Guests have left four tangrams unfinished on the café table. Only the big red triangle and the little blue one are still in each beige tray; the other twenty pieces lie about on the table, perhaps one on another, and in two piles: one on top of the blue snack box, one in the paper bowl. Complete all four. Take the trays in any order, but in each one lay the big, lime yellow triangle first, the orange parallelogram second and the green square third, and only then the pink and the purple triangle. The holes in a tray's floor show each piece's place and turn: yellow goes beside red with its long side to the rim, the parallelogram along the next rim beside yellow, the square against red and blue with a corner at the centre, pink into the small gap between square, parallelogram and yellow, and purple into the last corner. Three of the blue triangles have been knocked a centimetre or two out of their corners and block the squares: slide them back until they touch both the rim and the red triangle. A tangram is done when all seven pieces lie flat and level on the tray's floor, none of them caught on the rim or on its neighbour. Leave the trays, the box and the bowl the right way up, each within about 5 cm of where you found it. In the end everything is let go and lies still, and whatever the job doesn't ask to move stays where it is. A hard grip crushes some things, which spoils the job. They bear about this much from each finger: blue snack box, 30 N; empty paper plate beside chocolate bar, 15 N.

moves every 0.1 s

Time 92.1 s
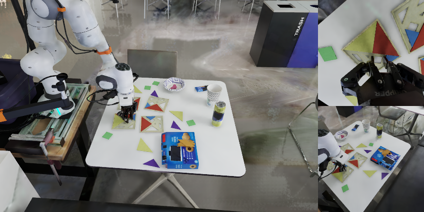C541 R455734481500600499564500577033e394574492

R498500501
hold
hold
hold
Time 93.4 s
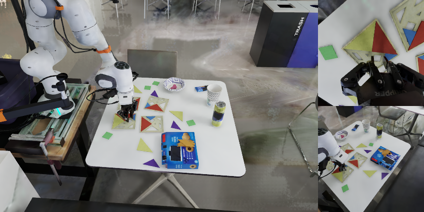C541 R456731481501600500564499577033e391572493

R503452496500501502500
R516442486
R529438478500502502500
R544447468500503501500
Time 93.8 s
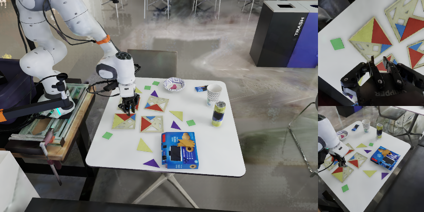C541 R460715477501600499565500576033e382568497

R554460462501504502500
R561479458501504502500
R566493455502504503500
R570506452502504504500
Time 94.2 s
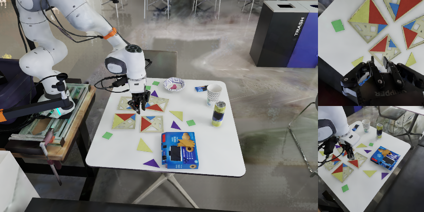C541 R476704466503600498569499573033e383569494

R573513450502504504500
R574516448501504504500
R575516447501504504500
R575515446500504504500
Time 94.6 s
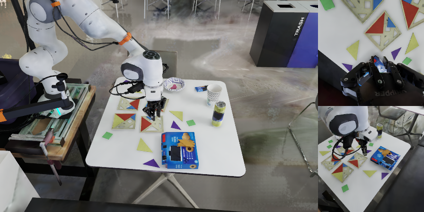C541 R496704453504600500572497569033e397577486

R575514446500504504500
R575514445499504504500
R574515445499504505500
R568516449499504505500
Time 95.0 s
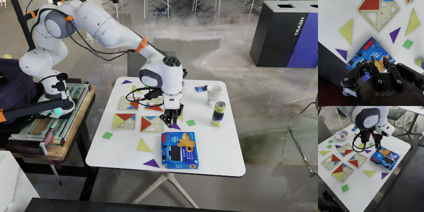C541 R515703440503600501575497567033e410590479

R562517453498504504500
R548517463498503504500
R536517472498503504500
R523515481498501504500
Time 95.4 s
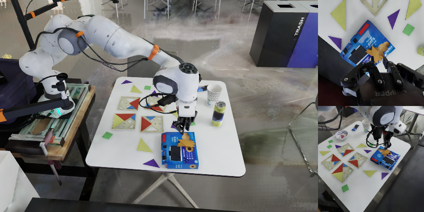C541 R528705431503600502576496565033e419603474

R514513487497500504500
R507512490497500504500
R503511493497500504500
R501511494497500504500
